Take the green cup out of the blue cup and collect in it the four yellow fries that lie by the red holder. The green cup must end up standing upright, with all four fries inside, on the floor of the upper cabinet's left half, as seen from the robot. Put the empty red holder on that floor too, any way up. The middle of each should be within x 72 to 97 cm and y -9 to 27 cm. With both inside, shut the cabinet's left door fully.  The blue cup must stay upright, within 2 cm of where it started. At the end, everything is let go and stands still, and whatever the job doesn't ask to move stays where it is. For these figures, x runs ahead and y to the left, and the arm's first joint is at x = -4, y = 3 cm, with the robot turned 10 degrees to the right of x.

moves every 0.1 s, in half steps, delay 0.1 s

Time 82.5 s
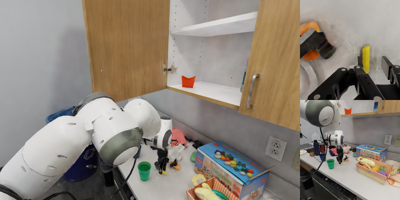C518 R523674426499600497440497420037e477549335

R507510512506500498500
R507504512506500498500
R506502511506500498500
R505504509
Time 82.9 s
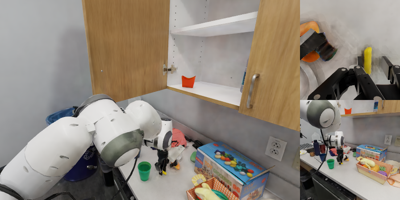C518 R523675426499600497440497420037e478550336

R505504507
R501504504504500499464
R499502503502500499464
R497502499500500500467
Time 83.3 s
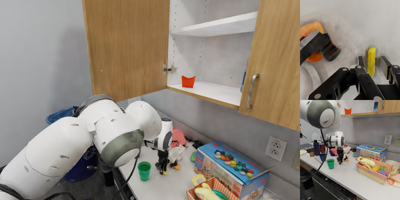C518 R524675427500600500440500420028e478550336

R497500499500500500478
R497500497500500500488
R499500496500500500490
R499500496500500500490
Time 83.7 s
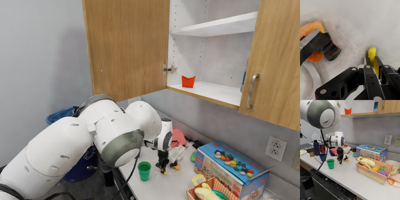C518 R524676428500600500440500420011e478550336

R497500497500500500490
R497500497
R497500497
R497500497
R497500497
R497468497500496500490
R496436495503494501490
R491388493509480501490
R483350489515468501490
R456354473516456503490
R432376459514450503490
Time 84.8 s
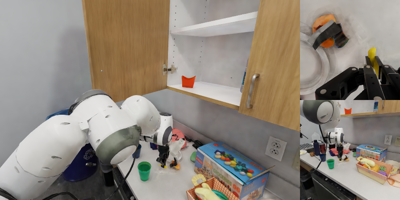C518 R524663429501600506448505415011e475544331

R407422449510450505490
R397460451508454505490
R403482455506460504490
R431490468506472504490
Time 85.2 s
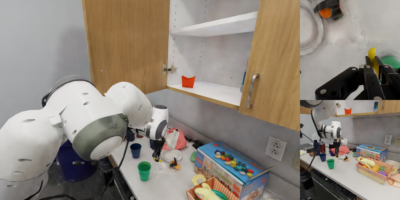C518 R515652425498599511466510406011e470534322

R444488474505476502490
R455484480505478502490
R458482484505480502490
R463480486505482502490
